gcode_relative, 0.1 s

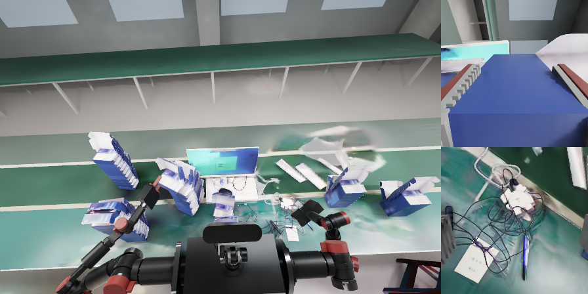R 316 -411 325, 59 -1 -81, 46 -81 35, 70. L 471 389 430, 92 -39 1, -1 -1 100, 38. Camera -94 25 1356, 66 0 -75, -3 -100 -3

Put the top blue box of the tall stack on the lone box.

T2 G91 G1 X0.3 Y0.3 Z-0.4 A0.0 B0.0 C0.0 S31.5
